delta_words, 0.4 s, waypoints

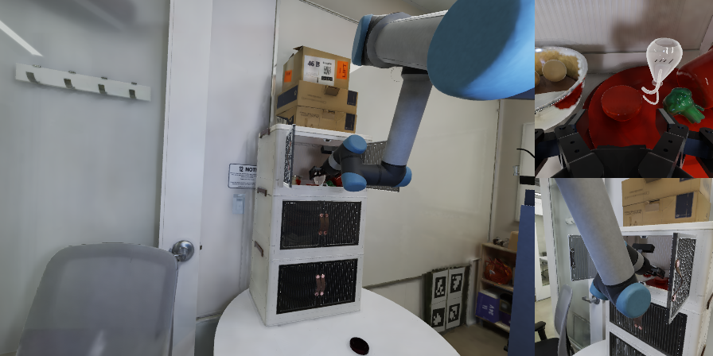R 245 14 1007, -22 46 86, 97 0 25, 74. Camera 628, 0 3 100, 100 -6 0

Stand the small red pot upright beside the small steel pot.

R left 18 down 28 away 63 tipnear 6 ccw 2 tipright 1
